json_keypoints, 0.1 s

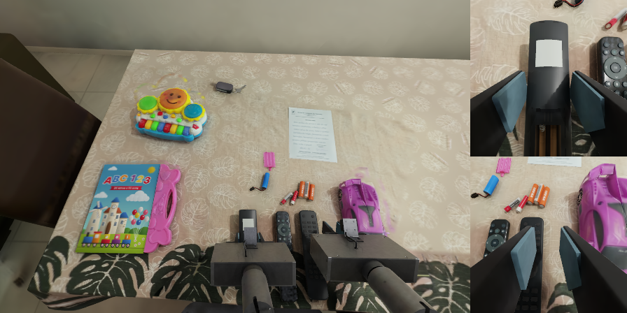R 470 -162 82, 58 1 -81, 0 -100 -1, 25. L 446 36 46, 49 0 -87, 2 -100 1, 46. Camera 374 65 608, 48 1 -88, 2 -100 0
{"right": {"points": [399.9, -162.7, 180.0, 469.6, -139.5, 82.5, 469.8, -184.3, 82.2]}, "left": {"points": [387.4, 34.9, 150.6, 447.3, 2.3, 46.4, 445.6, 68.7, 45.8]}}

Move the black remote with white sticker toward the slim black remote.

{"right": {"points": [399.9, -162.9, 180.0, 469.7, -139.3, 82.6, 469.8, -184.7, 82.3]}, "left": {"points": [386.4, 25.2, 139.1, 445.9, 15.6, 34.8, 445.7, 35.8, 34.8]}}
